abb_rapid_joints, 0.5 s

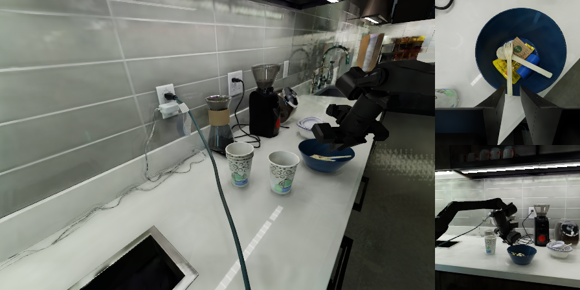R joints 10 128 131 -71 0 7, 509 84 113, 39 6 -92, 6 -100 -4, 20. Camera 10 415 404, 88 7 -46, 4 -100 -8
MoveAbsJ [9.5,127.7,131.5,-70.7,0.5,6.6], vmax, fine, tool0;
g_MoveTo 20.4;

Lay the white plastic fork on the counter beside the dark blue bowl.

MoveAbsJ [9.2,132.5,132.0,-69.0,-1.2,7.4], vmax, fine, tool0;
g_MoveTo 21.4;
